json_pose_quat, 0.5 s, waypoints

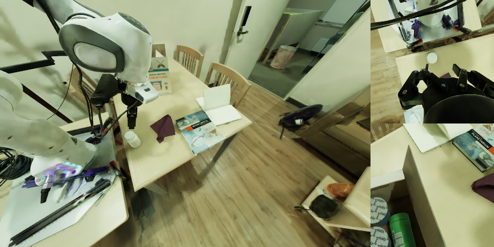R 291 -46 154, -36 10 -93, 26 96 1, 77. Camera 342 -425 517, 32 53 -78, 86 -51 1
{"arm": {"position": [0.291, -0.046, 0.154], "rotation": [0.189, -0.130, -0.973, -0.028], "gripper": 0.077}}

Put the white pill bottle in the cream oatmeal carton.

{"arm": {"position": [0.284, -0.072, 0.136], "rotation": [0.189, -0.128, -0.973, -0.028]}}
